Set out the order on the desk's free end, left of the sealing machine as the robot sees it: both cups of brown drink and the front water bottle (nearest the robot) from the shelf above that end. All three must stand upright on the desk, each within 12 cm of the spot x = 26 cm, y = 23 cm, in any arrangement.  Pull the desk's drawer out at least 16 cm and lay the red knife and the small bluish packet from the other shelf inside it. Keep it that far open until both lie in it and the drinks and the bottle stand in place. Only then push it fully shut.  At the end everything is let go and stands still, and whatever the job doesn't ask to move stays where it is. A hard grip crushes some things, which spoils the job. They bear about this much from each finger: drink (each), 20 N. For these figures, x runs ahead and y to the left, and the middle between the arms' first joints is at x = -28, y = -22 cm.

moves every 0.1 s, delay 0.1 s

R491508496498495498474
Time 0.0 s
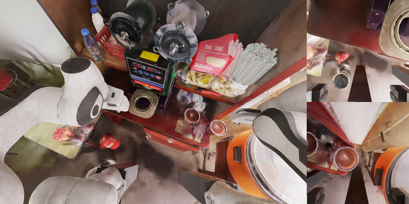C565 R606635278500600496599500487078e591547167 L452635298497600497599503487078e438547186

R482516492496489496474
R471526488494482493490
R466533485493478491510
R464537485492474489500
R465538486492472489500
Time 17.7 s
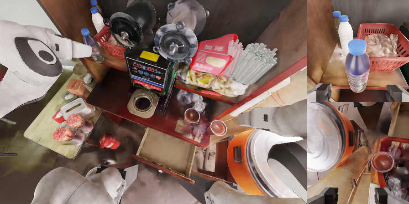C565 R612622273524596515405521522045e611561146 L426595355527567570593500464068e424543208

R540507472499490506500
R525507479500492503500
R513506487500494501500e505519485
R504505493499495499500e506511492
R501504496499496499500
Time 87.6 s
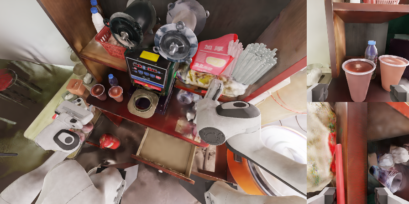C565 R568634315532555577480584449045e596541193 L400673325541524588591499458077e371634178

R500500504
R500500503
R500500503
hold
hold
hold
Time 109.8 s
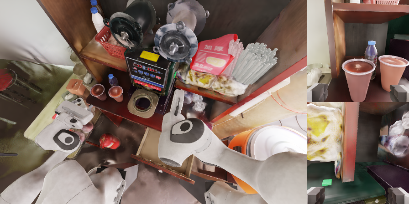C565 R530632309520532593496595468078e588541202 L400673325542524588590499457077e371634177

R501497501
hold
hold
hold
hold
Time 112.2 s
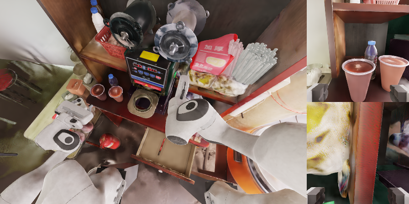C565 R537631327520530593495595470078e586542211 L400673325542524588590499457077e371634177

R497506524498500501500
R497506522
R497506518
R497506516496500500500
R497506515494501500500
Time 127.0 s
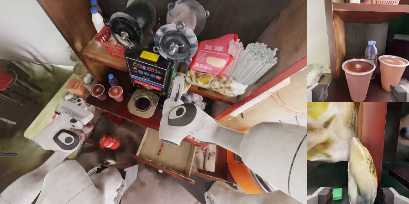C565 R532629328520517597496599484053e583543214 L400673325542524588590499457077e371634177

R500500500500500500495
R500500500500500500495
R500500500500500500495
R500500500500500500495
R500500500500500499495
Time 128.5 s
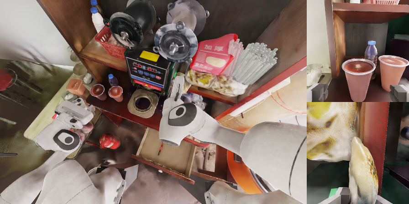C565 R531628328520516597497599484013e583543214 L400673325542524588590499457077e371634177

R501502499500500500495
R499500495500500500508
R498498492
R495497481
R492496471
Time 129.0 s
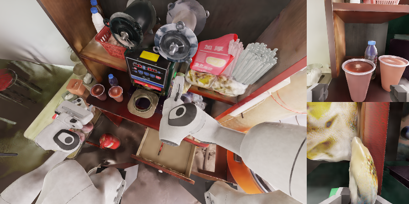C565 R531628328520516597497599484012e583543213 L400673325542524588590499457077e371634177

R488495459
R487496451
R487500443499502500500
R488503439499503500500
R497522443496511504500
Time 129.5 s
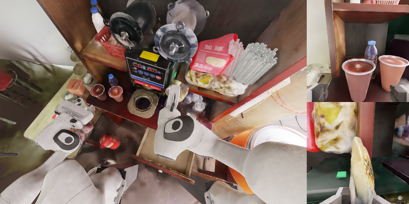C565 R525627314518517597496598483012e584542207 L400673325542524588590499457077e371634177

R506540450493518508500
R511550457492523510500
R511556462492526512500
R509558463492527512500
R506559462492528511500
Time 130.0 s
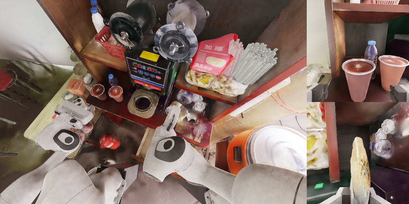C565 R527643295536532588481594473011e581542206 L400673325542524588590499457077e371634177

R503557461493529510500
R500556461493530510500
R499556459493530509500
R498556458493530508500
R497556458493531507500
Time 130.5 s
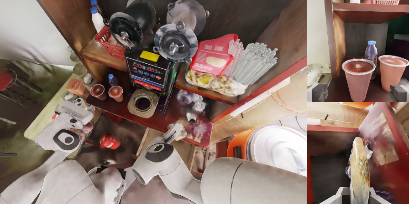C565 R530665279557549566458586471011e571546215 L400673325542524588590499457077e371634177

R497556457493531507500
R497559460493531506500
R497563462493531505500
R499567470493530505500
R502571479493530505500
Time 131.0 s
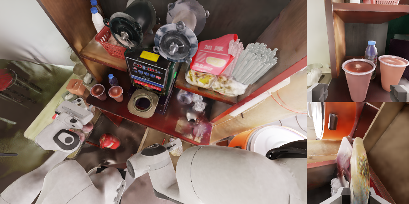C565 R531685263570561536441579480011e560554226 L400673325542524588590499457077e371634177

R506571489494530504500e475546552
R509569496495529503500
R509565499496527503500
R508561499496524503500
R506553498497521502500
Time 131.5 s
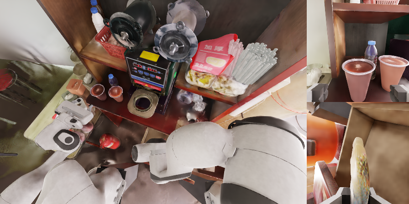C565 R535708258573568508433574495011e553567241 L400673325542524588590499457077e371634177

R504547497498519502500
R501539498499514501500
R498533498500510500500
R496527499500506499500
R495522499500505499500
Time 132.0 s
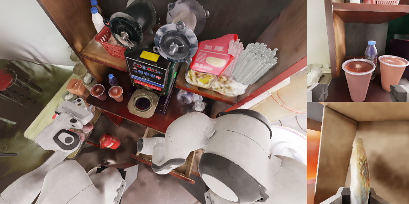C565 R537723258572570495430572504011e550578250 L400673325542524588590499457077e371634177

R496518500501504499500
R497515500501503499500
R497511500
R497508500
R497506501
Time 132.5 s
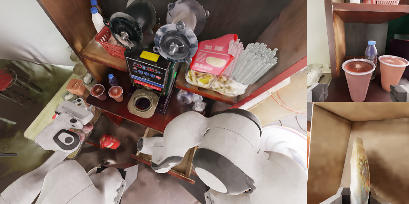C565 R537727257571570493431572504011e549582252 L400673325542524588590499457077e371634177

R498505501
R498505501
R498504500
R499503500
hold
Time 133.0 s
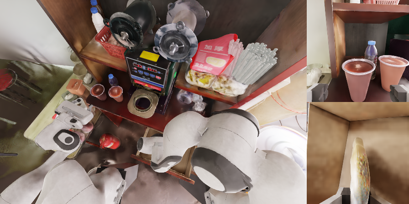C565 R537728258571570492431572506011e548583253 L400673325542524588590499457077e371634177

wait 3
R501498500
R501498500
R501498500
hold
hold
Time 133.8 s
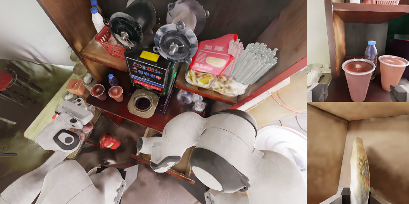C565 R536729258572569493431572506011e548584253 L400673325542524588590499457077e371634177

hold
hold
R499499500500500500540
R499499500500500500540
R500499500500500500540
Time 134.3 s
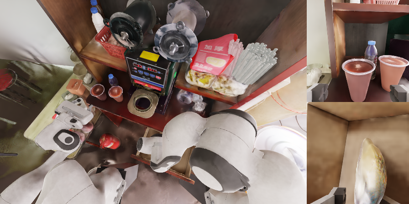C565 R536729258572569492431572507036e548584253 L400673325542524588590499457077e371634177

R500499499500500500531
R500499499500500500518
R500499499500500500505
hold
hold
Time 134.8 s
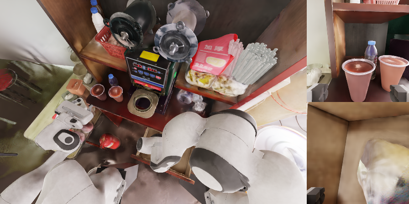C565 R536729258572569492432573507078e548583252 L400673325542524588590499457077e371634177

hold
R493494501
R486488501
R481474502
R479463502
R480457497504499504500
R482456491509499507500
R486460481515500511500
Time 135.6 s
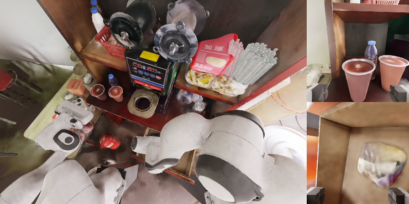C565 R529719258571570493431572509078e549578248 L400673325542524588590499457077e371634177

R490464471521501514500
R492469466523501517500
R494471465524500519500
R496475465523500519500
R497477464521500519500
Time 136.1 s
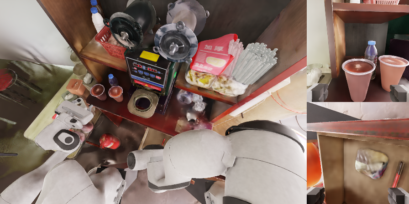C565 R522708248559580511421555526078e552564236 L400673325542524588590499457077e371634177

R497482463517500518500
R497486463514499517500
R498491464511498515500
R499495466509498514500
R500498469507498512500
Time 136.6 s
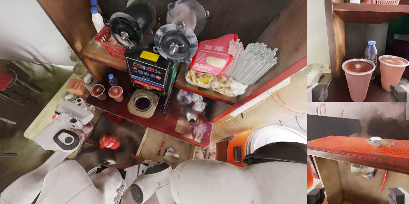C565 R519702234544585528413533536078e555556223 L400673325542524588590499457077e371634177

R500499471505499511500
R501500481503499509500
R501500490501499506500
R501499496500499504500
R500500499500499504500
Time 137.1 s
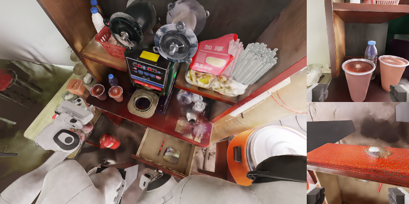C565 R519702226537587534410524537078e555554218 L400673325542524588590499457077e371634177

R500500499500499504500
R501500499499499503500
hold
hold
hold
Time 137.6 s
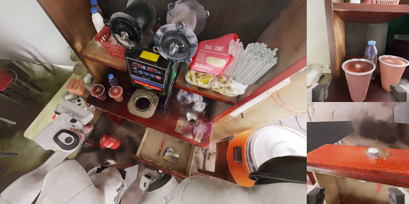C565 R519702225535587534409522536078e555554218 L400673325542524588590499457077e371634177

hold
hold
hold
hold
hold
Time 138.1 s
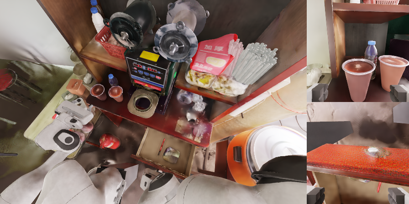C565 R519702226534588534409521536078e556553218 L400673325542524588590499457077e371634177

hold
R496504491
R492508483
R490518479
R490528477
R491539483
R492547489
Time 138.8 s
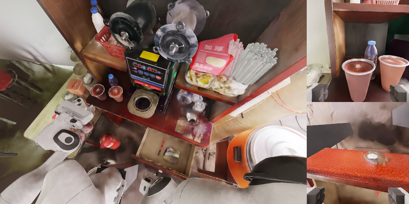C565 R518704221533588534409520535078e553555219 L400673325542524588590499457077e371634177

R495551498
R497552505
R499545509
R499538511
R499527512
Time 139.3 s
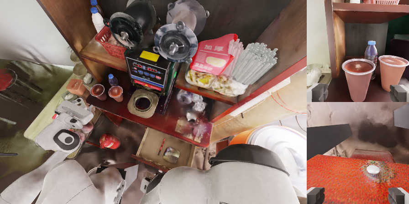C565 R518718221533588533409521535078e543565224 L400673325542524588590499457077e371634177

R499518512
R499512512
R500509512
R501508513
R502508515
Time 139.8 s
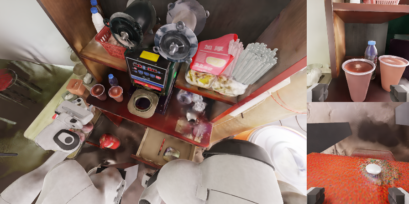C565 R520722225534588533409522536078e541569227 L400673325542524588590499457077e371634177

R505507521
R508507528
R513506540
R518506549
R521505555
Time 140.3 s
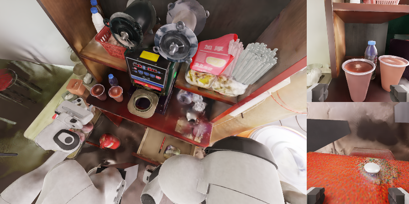C565 R521722230533589533409520535078e542569229 L400673325542524588590499457077e371634177

R522504559
R523503559
R523502559
R522502557
R521502555
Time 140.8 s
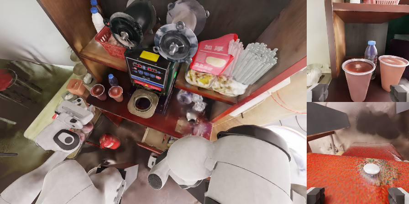C565 R528723248532589533409520536078e546569236 L400673325542524588590499457077e371634177

R520502551
R519503548
R516503542
R514503538
R512504532
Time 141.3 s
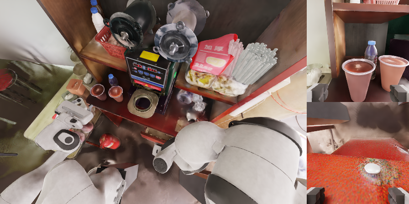C565 R534722263533589533409520536078e550569241 L400673325542524588590499457077e371634177

R510504528
R508505525
R507505523
R506505522
R506505522
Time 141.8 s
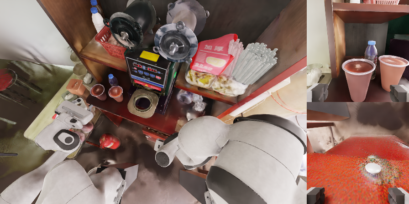C565 R536722268533589533409520536078e552569243 L400673325542524588590499457077e371634177

R506505521
R506505520
R505505518
R504505516
R504505515
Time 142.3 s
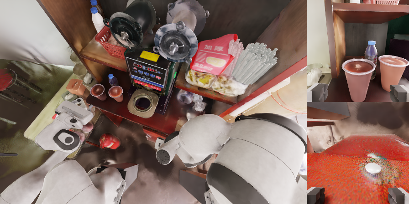C565 R537722271533589533409520536078e553569244 L400673325542524588590499457077e371634177

R504505514
R503505513
R502506509
R501505507
R501505507
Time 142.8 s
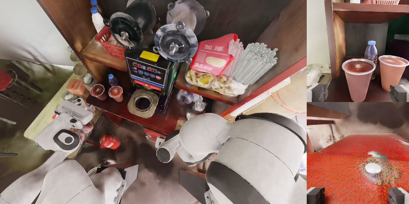C565 R538722272533589533409521536078e553569244 L400673325542524588590499457077e371634177

R501504507
R501503507
R501503507
R501503507
R501503507
R501503507
R501503507
R501503507
R501503507
R501503507
R497501497
R494500487
R489492476
R485485465
R482472455
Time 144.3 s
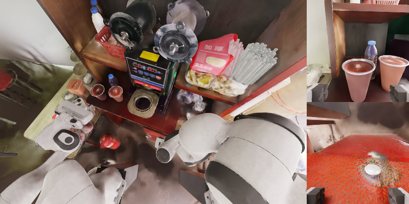C565 R537723271533589532409521535078e553569243 L400673325542524588590499457077e371634177

R483460449
R486447449
R490439452
R495439460
R500443466
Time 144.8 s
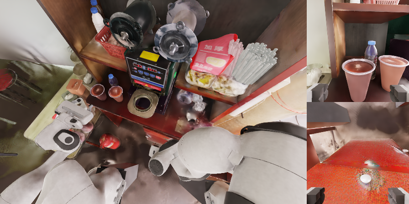C565 R529712258533589532409521537078e555561235 L400673325542524588590499457077e371634177

R504454472
R507463475
R508475479
R509483482
R508489484
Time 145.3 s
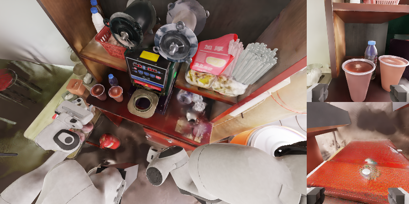C565 R527700254533589533409520536078e562552225 L400673325542524588590499457077e371634177

R508492485
R507493486
R506492486
R505492488
R503493492
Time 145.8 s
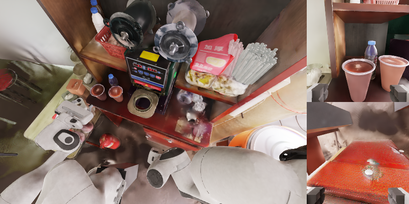C565 R528699251534588533409522536078e563551223 L400673325542524588590499457077e371634177

R502496496
R501498500
hold
R499502502
R499502501
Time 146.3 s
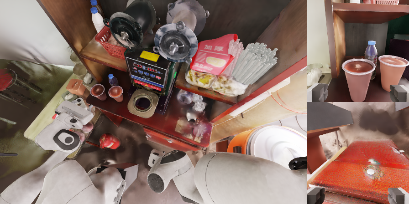C565 R529697249534588534409522536078e565550221 L400673325542524588590499457077e371634177

R499502501
R499502501
R499502501
R499502501
R499502501
R499502501
R499502501
R499502501
R499503501
R499502501
R500502501
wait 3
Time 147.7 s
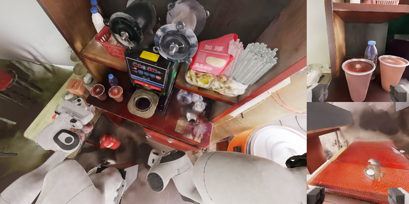C565 R529698250535588533409522536078e564550221 L400673325542524588590499457077e371634177

hold
hold
hold
hold
hold
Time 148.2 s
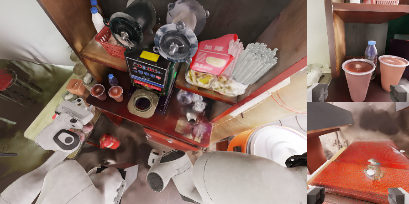C565 R529698250535588533409522536078e564550221 L400673325542524588590499457077e371634177

done
